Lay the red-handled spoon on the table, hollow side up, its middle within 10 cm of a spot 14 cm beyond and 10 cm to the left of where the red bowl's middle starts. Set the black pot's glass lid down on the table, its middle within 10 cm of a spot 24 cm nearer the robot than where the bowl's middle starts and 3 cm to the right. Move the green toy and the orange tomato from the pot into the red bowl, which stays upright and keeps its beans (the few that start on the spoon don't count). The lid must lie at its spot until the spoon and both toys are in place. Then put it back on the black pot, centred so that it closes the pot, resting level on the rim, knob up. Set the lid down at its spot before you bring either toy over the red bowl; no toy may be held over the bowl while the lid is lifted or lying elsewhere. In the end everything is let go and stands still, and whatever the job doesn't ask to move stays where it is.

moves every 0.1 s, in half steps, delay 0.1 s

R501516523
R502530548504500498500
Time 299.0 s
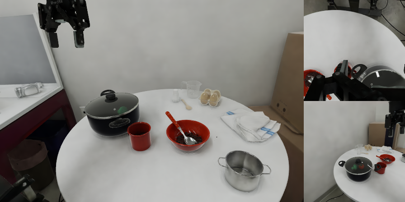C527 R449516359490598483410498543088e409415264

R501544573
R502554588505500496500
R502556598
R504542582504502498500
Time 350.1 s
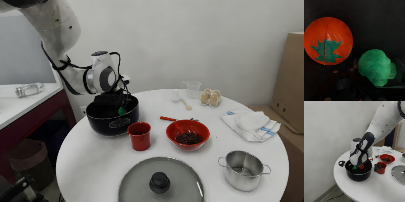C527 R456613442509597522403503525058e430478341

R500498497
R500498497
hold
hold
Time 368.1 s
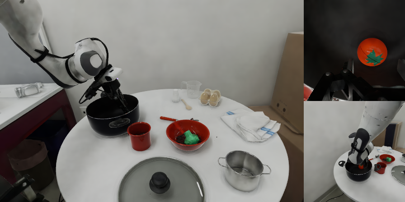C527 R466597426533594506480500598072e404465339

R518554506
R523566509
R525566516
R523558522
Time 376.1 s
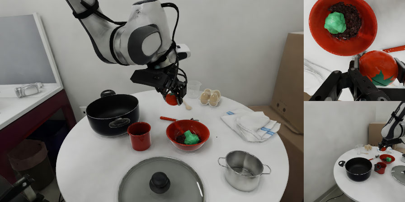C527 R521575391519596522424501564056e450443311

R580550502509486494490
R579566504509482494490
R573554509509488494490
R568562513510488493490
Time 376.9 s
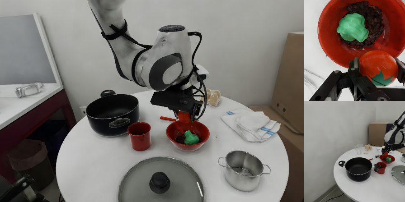C527 R529594388513596524414499551056e464456309

R549544518510494490490
R548536516510496490490
R545528516510498490490
R544518515509500492490
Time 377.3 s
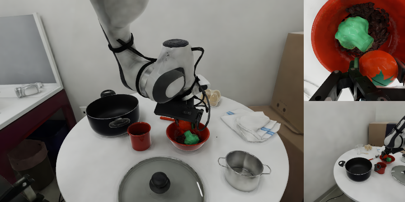C527 R529601388512596526412498548056e467461310

R544514515509500492490
R545510513509502492490
R543512512509502492490
R543514509507502490490
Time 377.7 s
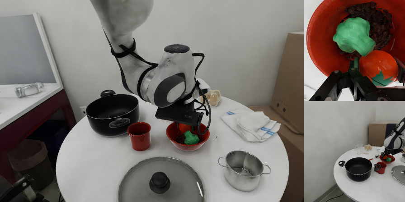C527 R529604389512596526412498547055e468464311

R541510508507502490490
R540506507508504489490
R538500506508504489490
R538496506507504490490
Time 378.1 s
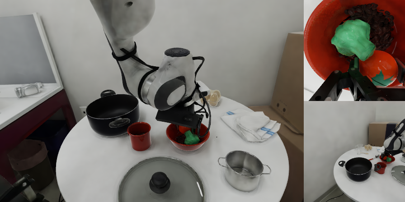C527 R530606389512596526412498547055e469466311

R536494505507504490490
R536494505507504490515
R536494505507504490515
R536494505507504490515
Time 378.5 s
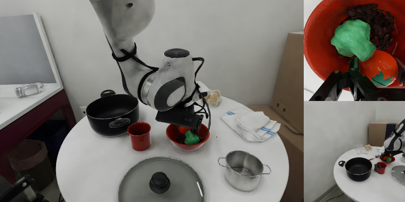C527 R529606389512596526412498547058e469466311

R536494505507504490509
R533496502506502492500
R526500499504502495500
R517502500
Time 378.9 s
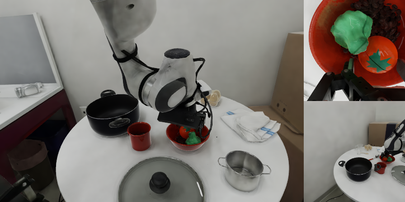C527 R533605389515595529412500548070e470467311

R508502503
hold
R498500503
R496498502
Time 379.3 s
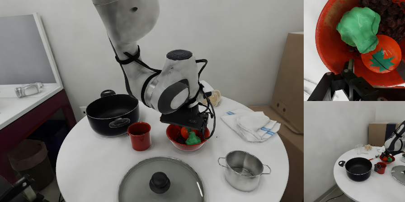C527 R535605389516594529412500548070e470468310

R496498502
R496498502
R496498502
R497498500
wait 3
R498474499
R498448499
R489410484495500504500
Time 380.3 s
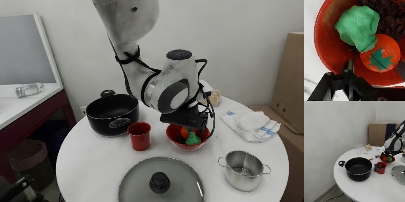C527 R535604390517594530412500548070e470466310

R479380467490500507500
R459386437484500511500
R444402414480500513500
R436426398480502513500
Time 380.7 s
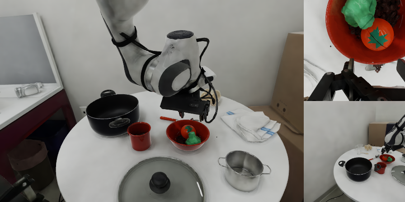C527 R535592390516595528412501547070e467458308

R431454384482502511500
R429470380483502510500
R428480379484502511500
R429484380484500511500
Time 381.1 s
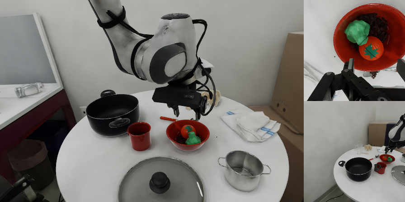C527 R528585378512597521412501548070e462447303

R431484382486500509500
R431484384486498509500
R431484384487498508500
R433484386487496508500
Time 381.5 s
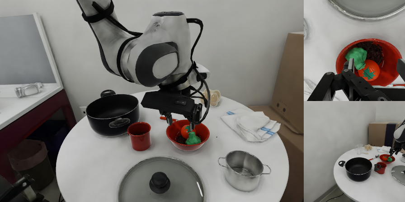C527 R519585363508598515413499549070e458440297

R434484387487496508500
R436486388487496508500
R436490388487496508500
R438492389487496508500
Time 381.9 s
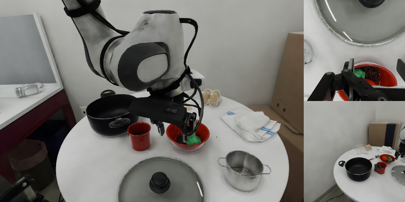C527 R512585350505599510413499550070e454435293

R440504396487496508500
R447512406488496506500
R456516422489496504500
R463514435490496503500
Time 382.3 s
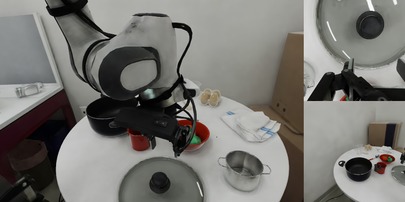C527 R505588339502600505413499549070e452433291

R472510450493496502500
R480510463
R485512476
R489514482497498500500
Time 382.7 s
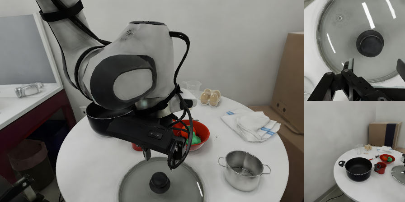C527 R502590332499600502413499549070e453433290

R492516484
R492520487
R494522488
R496520489
